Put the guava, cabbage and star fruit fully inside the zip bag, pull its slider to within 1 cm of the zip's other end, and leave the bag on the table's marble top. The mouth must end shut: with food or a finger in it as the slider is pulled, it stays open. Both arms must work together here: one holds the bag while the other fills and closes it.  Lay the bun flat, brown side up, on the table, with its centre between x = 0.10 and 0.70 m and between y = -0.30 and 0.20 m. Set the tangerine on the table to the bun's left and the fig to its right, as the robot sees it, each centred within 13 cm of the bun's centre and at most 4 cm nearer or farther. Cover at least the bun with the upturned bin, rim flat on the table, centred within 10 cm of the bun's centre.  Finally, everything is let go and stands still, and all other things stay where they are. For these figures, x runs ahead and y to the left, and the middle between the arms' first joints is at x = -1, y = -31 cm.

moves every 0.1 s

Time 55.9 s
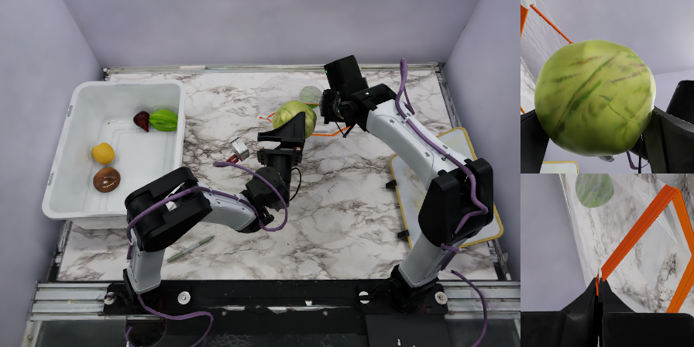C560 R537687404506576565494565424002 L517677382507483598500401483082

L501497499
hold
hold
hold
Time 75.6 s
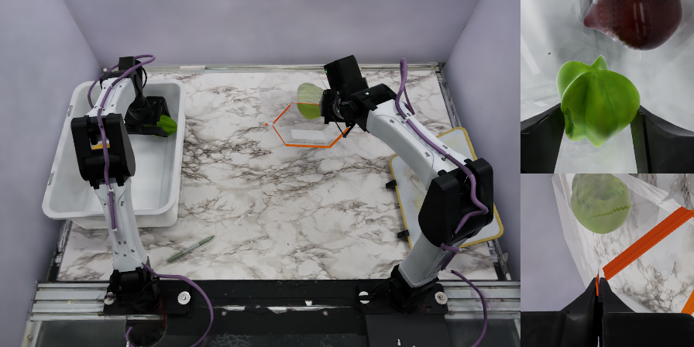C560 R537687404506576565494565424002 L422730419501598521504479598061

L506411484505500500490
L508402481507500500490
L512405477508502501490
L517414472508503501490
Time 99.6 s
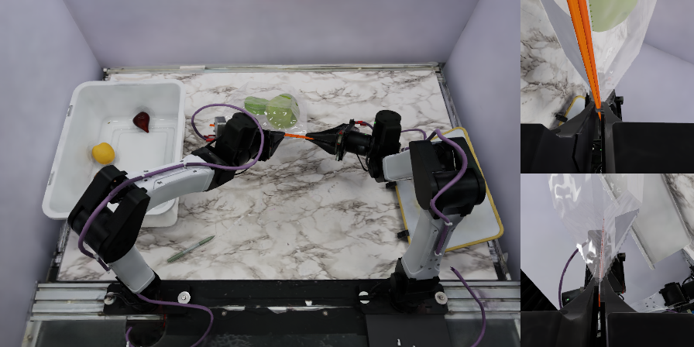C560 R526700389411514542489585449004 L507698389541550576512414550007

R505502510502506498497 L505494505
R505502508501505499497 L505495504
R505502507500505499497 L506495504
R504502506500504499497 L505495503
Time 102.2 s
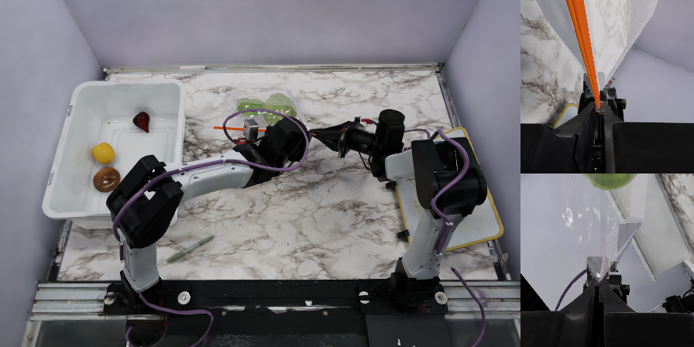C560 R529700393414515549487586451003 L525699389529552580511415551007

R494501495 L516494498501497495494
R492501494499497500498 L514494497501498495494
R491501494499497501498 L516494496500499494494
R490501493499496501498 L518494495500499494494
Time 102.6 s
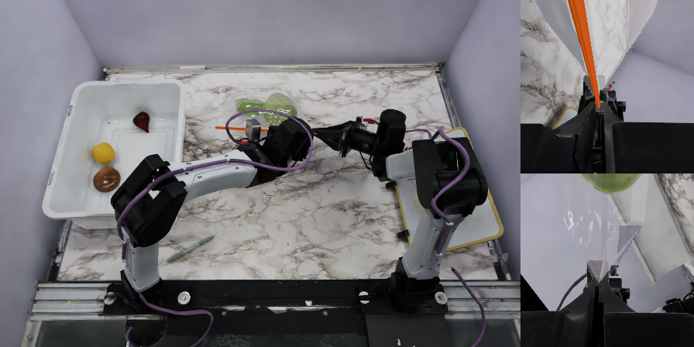C560 R530700393415515550487587452002 L526699390527552581511414550007

R490500492498496501498 L519493495500500494494
R490500492498495501498 L518493494500500493494
R489500491499495501498 L516493494500501493494
R488500490499494501498 L516493493500501493494
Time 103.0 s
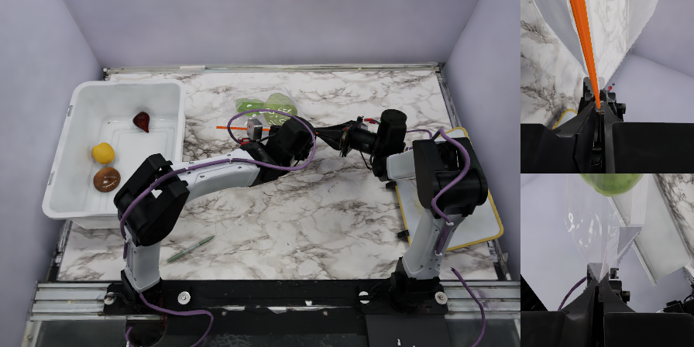C560 R531700394416515551487587452002 L527699390526552582511415551007

R488500490498494501498 L516493493500501493494
R488500490498494501498 L515493493500501493494
R488500490498494501498 L515493493500501493494
R488500490498494501498 L516493493500502493494
R488500490499494501498 L516493493500502493494
R488500490498494501498 L516493493500502493494
R488500490498494501498 L516493493500502493494
R485499490499494501498 L519493494500502493494
R483499490499494501498 L523494494500502493494
R481499490499494501498 L526494495500502493494
R479498488499494502498 L529494494500502492494
R478498486499492502498 L527494492500502492494
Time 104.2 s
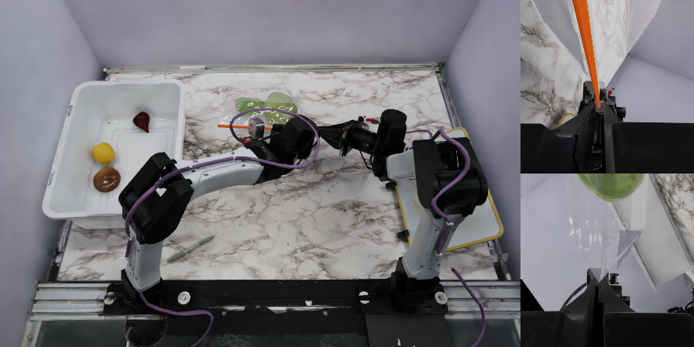C560 R531701395418516554486587452002 L528699392523552582512415551007

R477497484499491502498 L526493490500503491494
R476496482499489503498 L525493488500504490494
R476496481499489503498 L525492488500504490494
R476496481499489503498 L525492488500504490494
R476496481499489503498 L524493488500504490494
R476496481499489503498 L525492488500505490494
R476496481499489503498 L525492488500505490494
R476496481499489503498 L525493488500505490494
R476496481499489503498 L525493488500505490494
R482497486499492502498 L517495492500503494494
R488498491499494501498 L510497496500502497494
R493499495500497501498 L507499498500501498514
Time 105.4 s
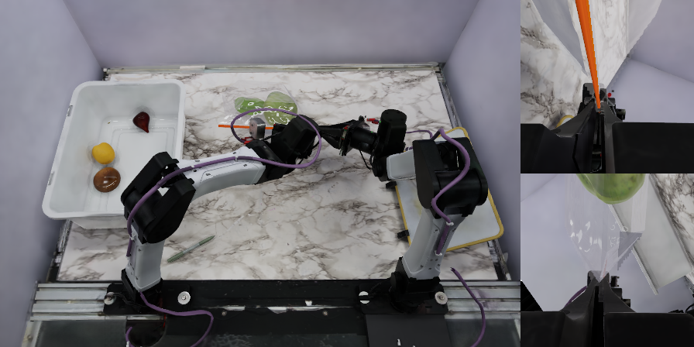C560 R531701396419517556485587452002 L528700392522552583512415551007

R499500499500499500498 L503499499500500500500
R498500499 L502499498500500500516
R496498495500497501498 L490504503500496502505
R492496490500494502498 L470504499499492505516
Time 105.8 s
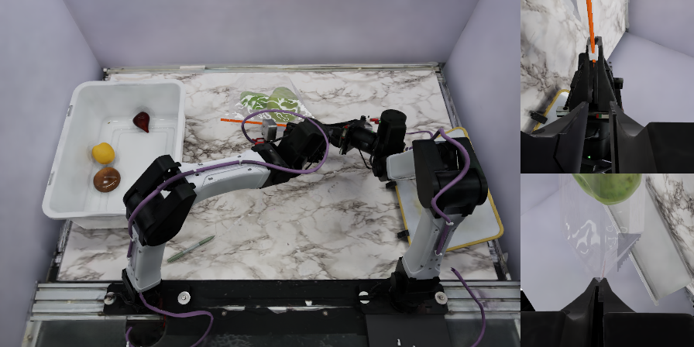C560 R533703399423519561485587454002 L537696387533550580512414550024

R491495488500492503498 L459498491500490506514
R490495487500491503498 L453494483500490506518
R490494486500490503498 L450492480500489506509
R490494487500491503498 L456499491499489507506
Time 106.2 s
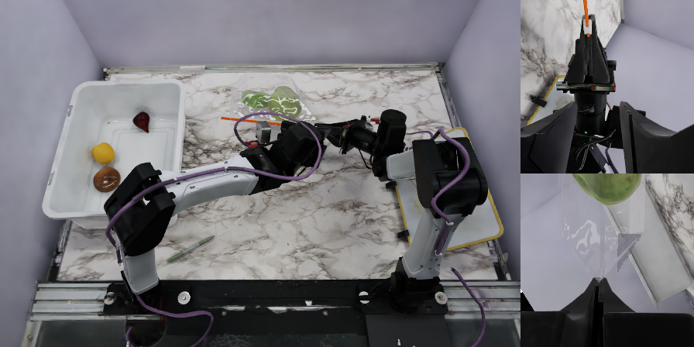C560 R533703399423519561485587454002 L533688379537548580510413548043

R492494488500492503498 L460513502499487508500
R492495488500492503498 L463525511498487510500
R493495489500493503498 L464531512497487511500
R494496491500494502498 L465529512497487511500
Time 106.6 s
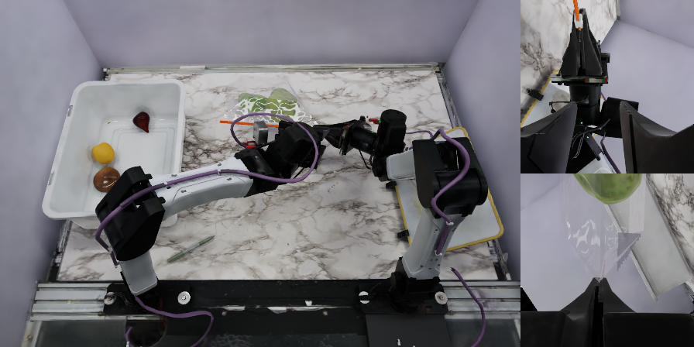C560 R532702398421518559485587453002 L532686378537548580509413548044

R496497494500496502498 L465527513498487510500
R497497497 L469524511498488509500
R498498499 L475515511500490507500
L483503511501492503500
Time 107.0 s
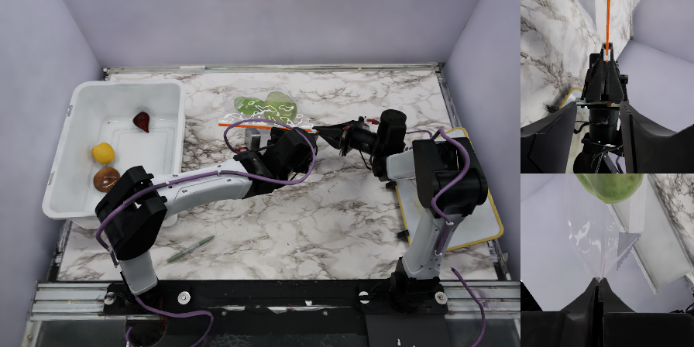C560 R531702396418517555485586452002 L525693379527553580513415552044

L491497508502495501500
L497497503
L500497500
L502497500
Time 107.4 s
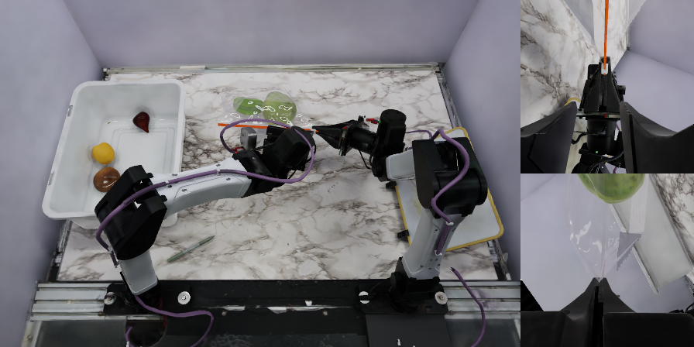C560 R531701396418516555485587453002 L523693380523552582512415551044

L502498499
L502498499
L502498499
L502498499
L502498499
L502498499
L502498499
L502498499
L502498499
L502498499
L502499499
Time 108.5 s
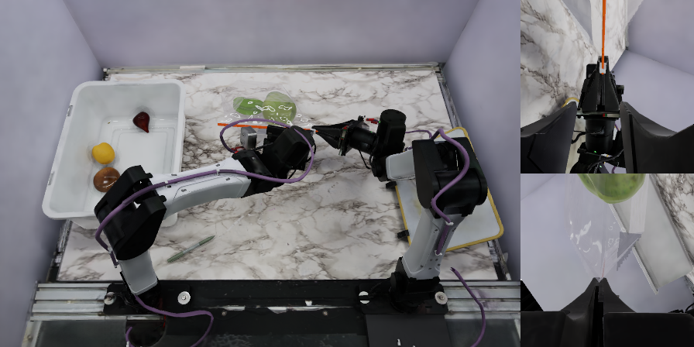C560 R531701396418516555485587453002 L523693381523552582511414551044

L502500499
hold
hold
L496498498
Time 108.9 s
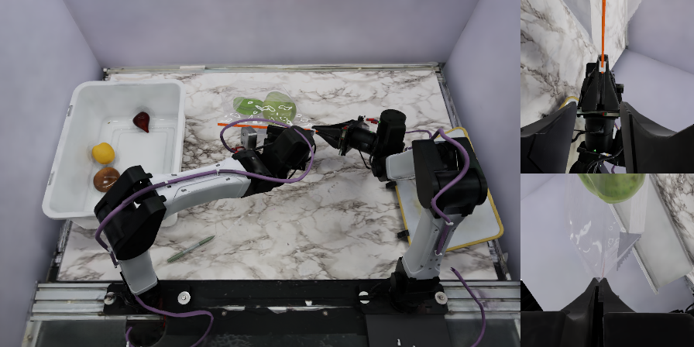C560 R531701396418516555485587453002 L524693380524552582511414551044

R501501501500502499498 L492496497
R502501504500506499498 L479493496499500502500
R504501506501511499498 L469490496499500503500
R507500510502519498498 L452491497496500508500
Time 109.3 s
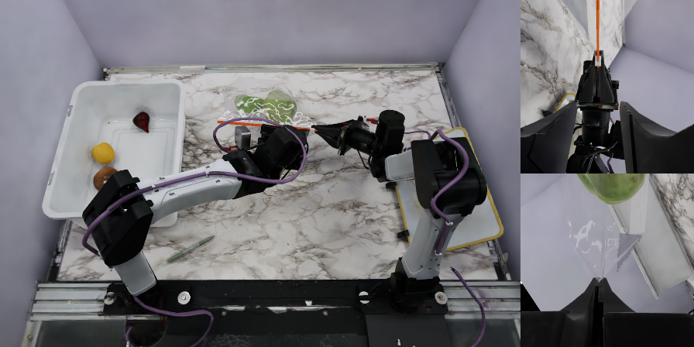C560 R531701397420517558485587453002 L520690379525551582511414550044

R511500512503525497498 L439494498494500512500
R515496515505530495498 L429501499490500519506
R518489517507533494498 L423510499486501524506
R523486514509535493498 L419519499482502529508
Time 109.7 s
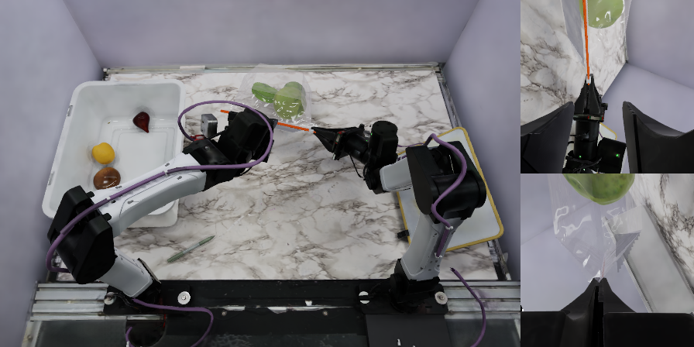C560 R532705399438522575479588458002 L498683381516557581518418554049

R525486509510536492498 L418524499479502532500
R529490503509536491498 L419519498479503532507
R532491500509536490498 L420513498479504532505
R535492501509536488498 L418510497479505531507
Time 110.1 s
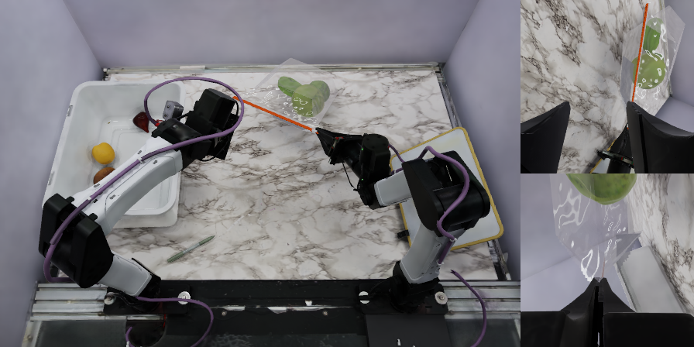C560 R536707398464523590477592467002 L473687384497571570537436567057

R538493503509536487498 L417509496479505531505
R540495509508536485498 L417511496478505532507
R542498514506536484498 L418513497477505532505
R544502520504536483498 L419515498476504532507
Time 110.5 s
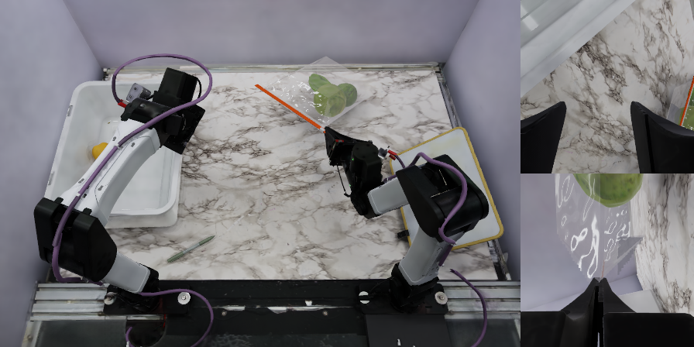C560 R543707400494521597481596478002 L448687385479578559551458575065

R545509525501536482498 L416515500476504533500
R545514529499535482498 L414513500477503533507
R545515530498535482498 L413511501478503533500
R542515525497532483498 L418514502480502530507
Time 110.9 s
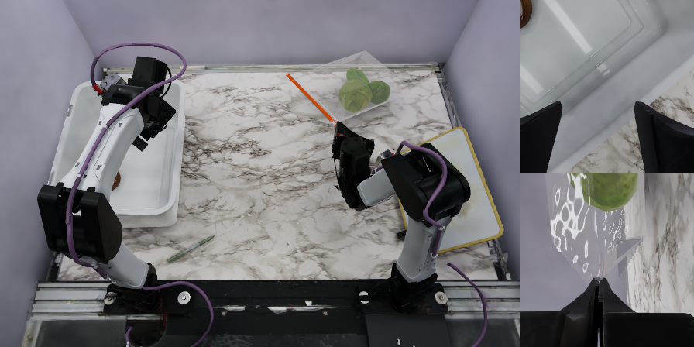C560 R553713408526521594489598482002 L425690387458579545559486580072

R539516520496529484498 L423518504482502527500
R533513513495523486498 L432527507486502522500
R527511508495518488498 L438534511489502518500
R520507503495513491498 L448547511491502513500
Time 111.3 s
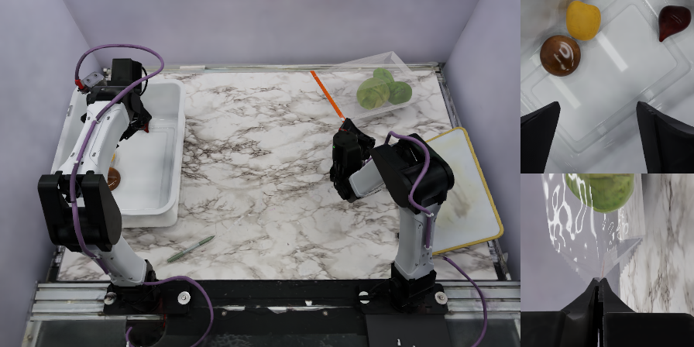C560 R560716413545519587495598481002 L406696388445575537561506579076

R515504501496509494498 L455554512493501510500
R512503500496506495498 L464552513496501507500
R510503500496505495498 L469545513498501505500
R508503500496504496498 L476533513500500504500
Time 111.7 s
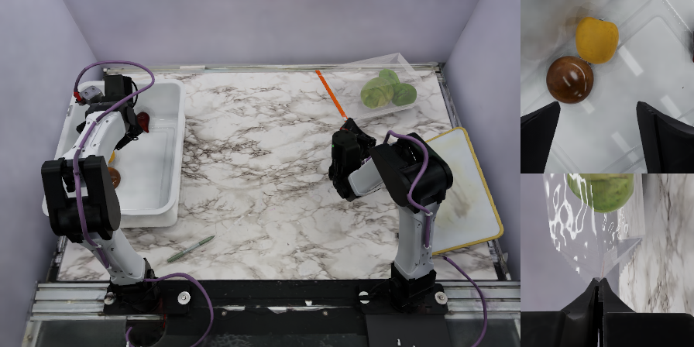C560 R562716413548518586496598481002 L397710390442574534561513578076

R508503500496504496499 L482525511
R507504500497503496498 L489518508
R506504499497502497498 L493515504
R505503499498501497498 L495513501
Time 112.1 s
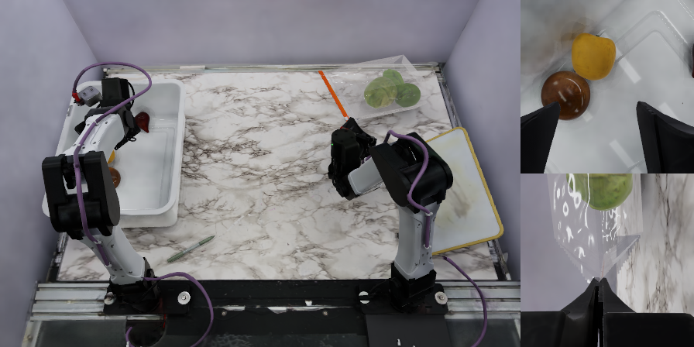C560 R563717413551519584498598480002 L393712393440571537561511578076

R503503499 L496513499496499500500
R501502499 L496514497496499500500
L496514497495499500500
L496513497496499500500
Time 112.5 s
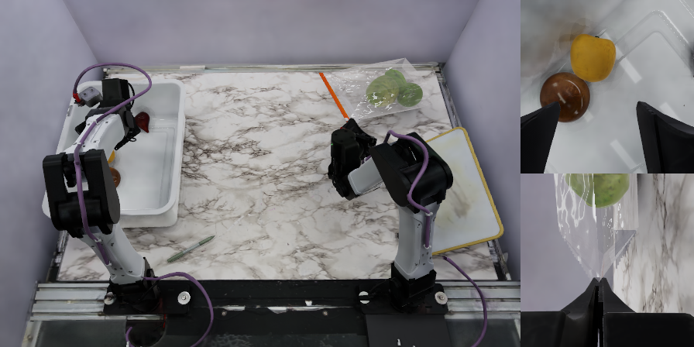C560 R563717413551519584500598478002 L393714393440572536561512578076

L497509497497499500500
L499503498
hold
hold
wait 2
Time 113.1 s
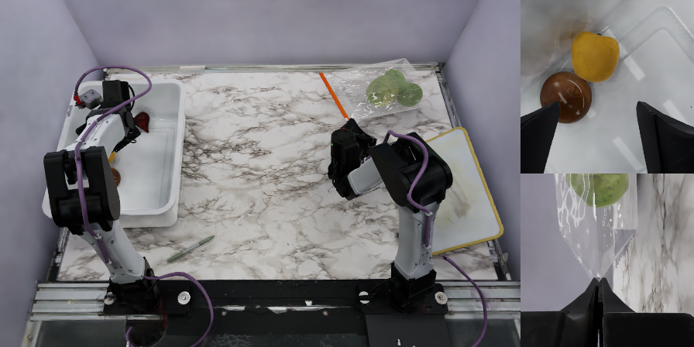C560 R563717413551519584500598478002 L392716393440573534561514578076

hold
L495505501
L491512502
L484523504
L479532507
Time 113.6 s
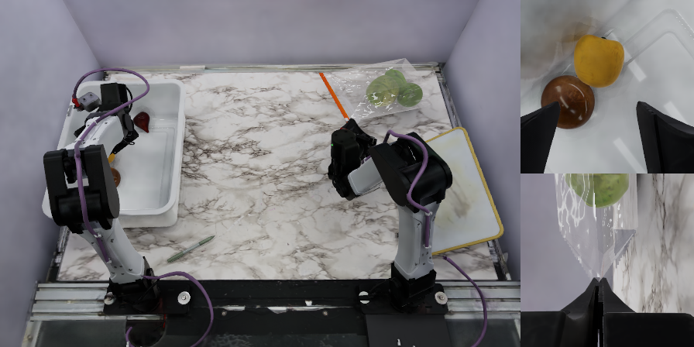C560 R563717413551519584500598479002 L390718392440572533560514579076

L479534511
L482532515
L487522516503503499500
L491516516504503499500
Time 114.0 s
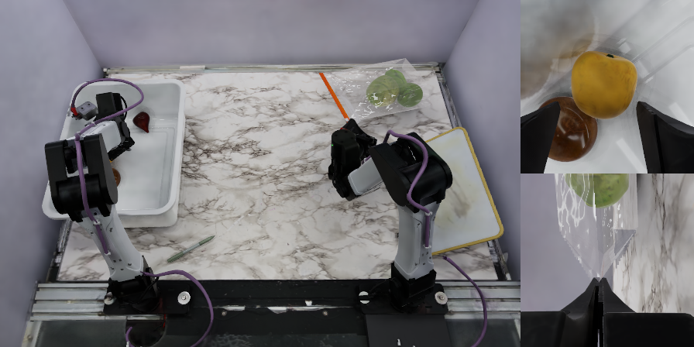C560 R563717413551519584500598479002 L383730394439573531559516579076

L493511513504503499500
L494510512503502499500
L496510509
L497509507
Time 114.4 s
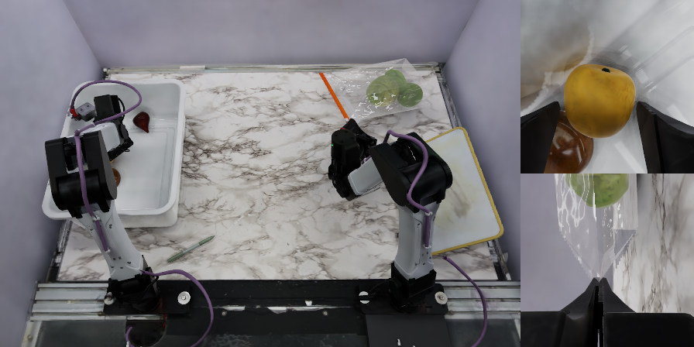C560 R563717413551519584500598479002 L382733395439573532560515579076

L498505507
L499502507
L500501506
L500501505
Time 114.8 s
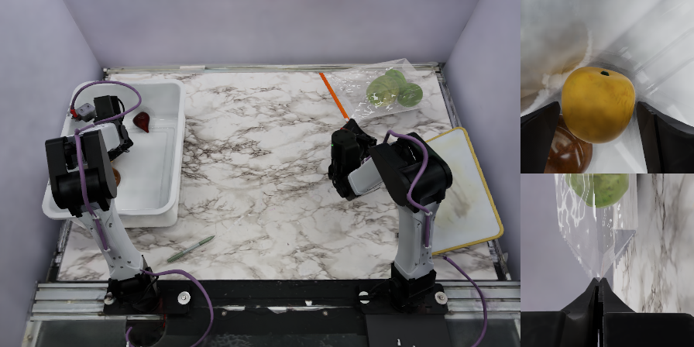C560 R563717413551519584500598479002 L381733396439573533560515579076

L500501505
L500501505
L500501504
L500500504
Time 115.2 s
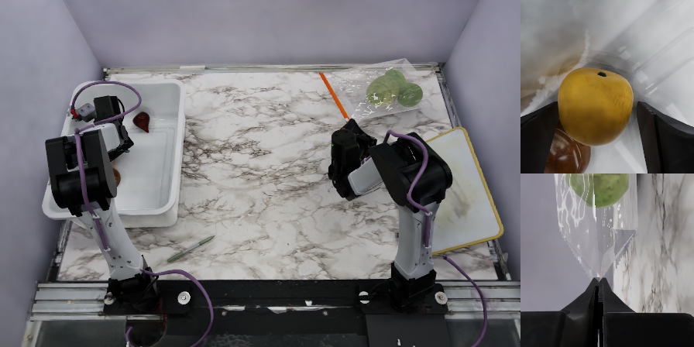C560 R563717413551519584500598479002 L381734396440573533561514578076

L500499503
L500498503
L499498503
L499498502
L499498502
L499498502
L499498502
L499498502
L499498502
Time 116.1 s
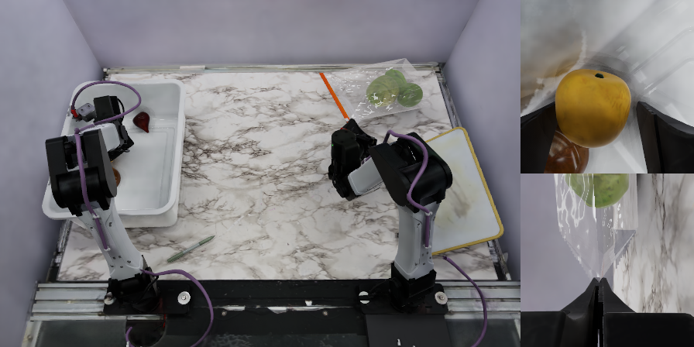C560 R563717413551519584499598479002 L381734397441573534561514578076

L499498501
hold
hold
hold
L500500499500500501466
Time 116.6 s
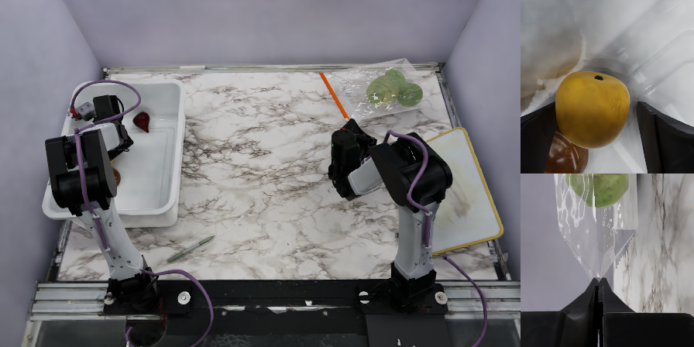C560 R563717413551519584499598479002 L381734397441573534561513578072

L500500499500500501466
L500500499500500501475
L501500499500500500487
L500500499500500500487
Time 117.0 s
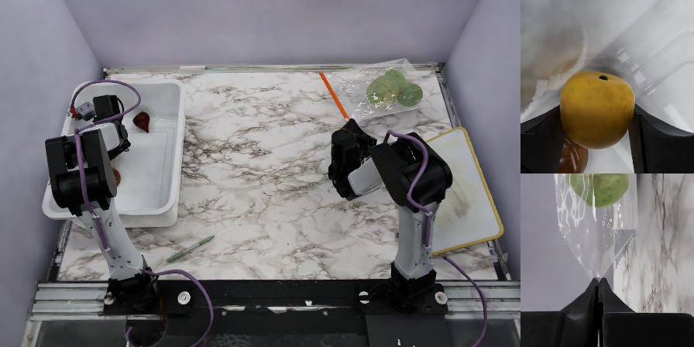C560 R563717413551519584499598479002 L381734397441573534561513578055

L501500499500500500487
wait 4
R501500500500502500499 L502495498
R502500499500504500499 L504490497
R503500498499506501514 L508477495
R505500498498509501505 L511463492
R506501498496510501520 L515444491
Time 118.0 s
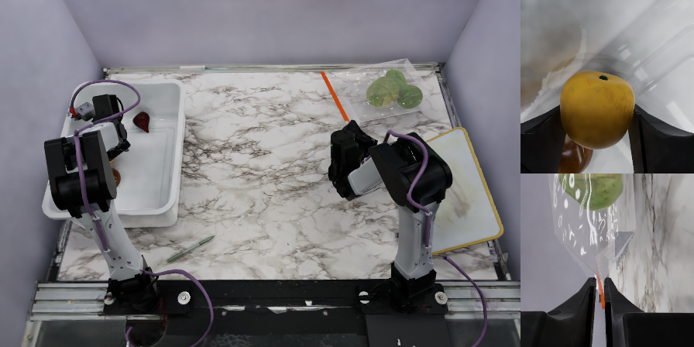C560 R564720412553522582498597475010 L382731395441574533561515578055

R504496500497509503513 L519430493
R501493502497507504534 L522420496
R499490501497505505521 L523419494
R499488502497504505534 L526424490
